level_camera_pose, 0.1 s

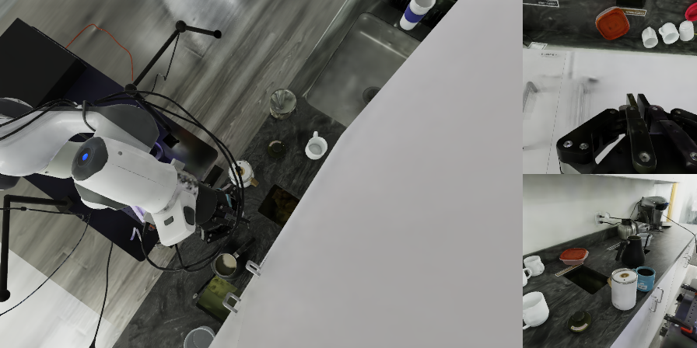R -48 705 8, 59 76 -25, 44 -4 90, 9. Camera 1327, -1 99 16, 100 1 0
R488676252559576475544496590009

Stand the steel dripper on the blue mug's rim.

R489695267555582485540490591014
